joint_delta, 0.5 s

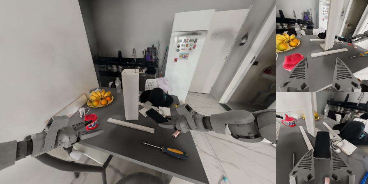R joints -95 -68 45 -150 76 -51 0, 426 -155 99, 61 49 -63, 67 -74 7, 73. L joints 108 29 -57 -147 -47 38 -41, 373 277 118, 73 -52 -44, -56 -83 5, 119. Base. Camera 39 26 524, 89 -1 -46, 0 -100 0

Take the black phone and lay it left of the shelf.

R289479737489311612771459 B500500500
